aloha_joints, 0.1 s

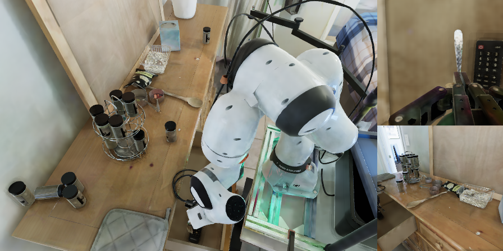R joints 57 31 -10 -146 -102 159 56, 282 236 119, 43 -19 -88, -90 -13 -41, 4. Camera 169 579 1074, 24 -60 -77, -93 -37 0
[0.995, 0.536, -0.175, -2.541, -1.787, 2.767, 0.976, 0.05]

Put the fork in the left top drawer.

[0.965, 0.680, -0.168, -2.425, -1.972, 2.759, 1.159, 0.00]
